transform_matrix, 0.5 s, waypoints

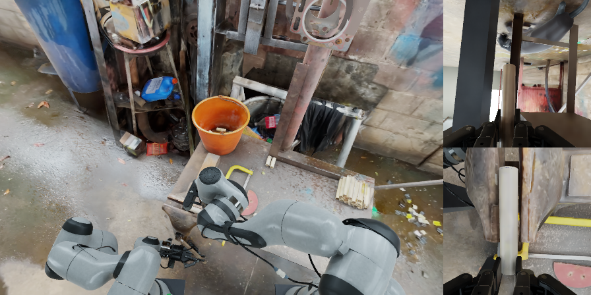R 299 79 197, 1 0 -100, 95 -30 1, 21. L 211 126 -215, -10 -97 -21, 99 -9 -7, 18. Camera -90 42 1262, 57 1 -82, 5 -100 2
right matrix: 0.301 0.954 0.008 0.299 0.954 -0.301 0.001 0.079 0.003 0.008 -1.000 0.197; gripper: 0.021
left matrix: -0.048 0.993 -0.105 0.211 0.216 -0.092 -0.972 0.126 -0.975 -0.069 -0.210 -0.215; gripper: 0.018

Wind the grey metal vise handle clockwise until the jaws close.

right matrix: 0.298 0.955 0.003 0.303 0.955 -0.298 -0.002 0.088 -0.001 0.003 -1.000 0.171; gripper: 0.042
left matrix: 0.063 0.996 0.062 0.258 0.217 0.047 -0.975 0.272 -0.974 0.074 -0.213 -0.222; gripper: 0.000
